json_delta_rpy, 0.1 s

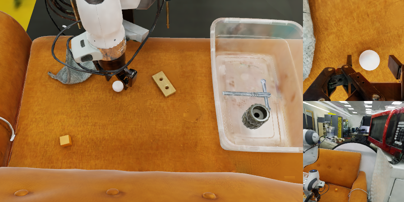R 377 -4 39, -1 0 -100, 50 87 0, 62. Camera 769 104 675, -45 0 -89, 0 100 0

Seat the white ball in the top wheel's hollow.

{}
